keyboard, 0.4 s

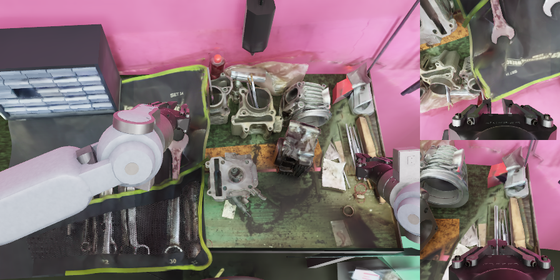R 376 875 331, -2 77 63, 100 -3 8, 3. L -65 715 388, 18 72 67, -97 0 26, 20. Camera 918, 0 92 39, 100 0 0

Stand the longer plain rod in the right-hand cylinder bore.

R> a13 r89 w6 i2 q18 l12 x3
